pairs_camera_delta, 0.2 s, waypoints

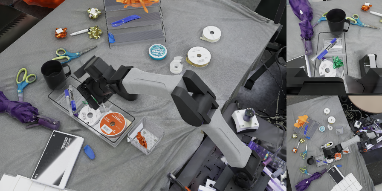R -168 20 1233, -54 15 83, 59 -63 50, 60. Camera 1151, 0 -53 -85

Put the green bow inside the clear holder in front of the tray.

position x=-4 y=-7 z=+5 rotation rx=+1.4 ry=-0.7 rz=+0.6 grip=-1
